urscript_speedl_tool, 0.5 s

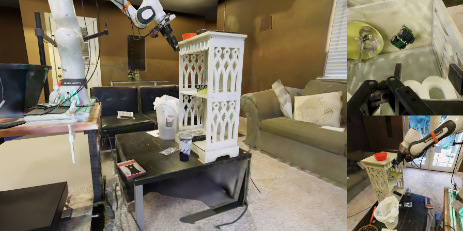R 22 -159 1292, 50 84 23, -25 -12 96, 59. Camera 517, 0 21 98, 100 0 0

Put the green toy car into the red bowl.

speedl(in_tool([0.025, -0.023, 0.113, -0.03, -0.10, 0.31]), a=5)
rq_move(73)
